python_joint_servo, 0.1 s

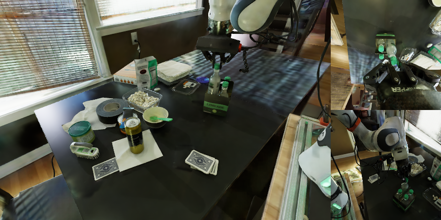R joints -8 -7 -12 -149 -37 148 91, 432 -188 239, 8 -34 -94, 98 21 0, 26. Camera 190 486 526, 50 -63 -60, -80 -60 -4
arm.servo_j([-0.133, -0.125, -0.201, -2.606, -0.654, 2.581, 1.586])
arm.gripper.move(0.026)

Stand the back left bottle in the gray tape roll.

arm.servo_j([-0.095, -0.283, -0.192, -2.590, -0.536, 2.401, 1.445])
arm.gripper.move(0.000)
